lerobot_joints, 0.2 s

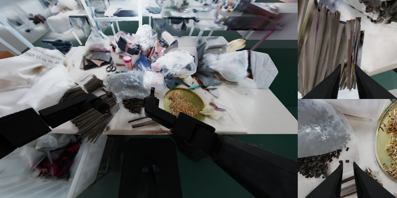R joints -23 2 64 -81 -22 -69 67, 496 2 67, 36 -4 -93, -12 -99 0, 26. L joints 26 -54 -61 89 56 4 -63, 444 335 59, 1 0 -100, -50 -87 -1, 33. Torso joints 20. Base. Camera 216 24 639, 49 -1 -87, 0 -100 1
{"right_j1.pos": -22.8, "right_j2.pos": 1.9, "right_j3.pos": 63.6, "right_j4.pos": -80.7, "right_j5.pos": -22.2, "right_j6.pos": -68.5, "right_j7.pos": 67.3, "right_grip.pos": 26, "left_j1.pos": 25.6, "left_j2.pos": -53.8, "left_j3.pos": -61.3, "left_j4.pos": 89.3, "left_j5.pos": 55.8, "left_j6.pos": 4.4, "left_j7.pos": -63.4, "left_grip.pos": 33, "t1.pos": 20.0, "forward.pos": 0.0, "left.pos": 0.0, "turn_left.pos": 0.0}

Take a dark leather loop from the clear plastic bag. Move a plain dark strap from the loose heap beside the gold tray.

{"right_j1.pos": -22.3, "right_j2.pos": 1.2, "right_j3.pos": 62.7, "right_j4.pos": -78.6, "right_j5.pos": -22.8, "right_j6.pos": -67.9, "right_j7.pos": 65.6, "right_grip.pos": 26, "left_j1.pos": 25.5, "left_j2.pos": -53.5, "left_j3.pos": -61.4, "left_j4.pos": 88.7, "left_j5.pos": 55.7, "left_j6.pos": 4.3, "left_j7.pos": -63.2, "left_grip.pos": 33, "t1.pos": 20.0, "forward.pos": 0.0, "left.pos": 0.0, "turn_left.pos": 0.0}
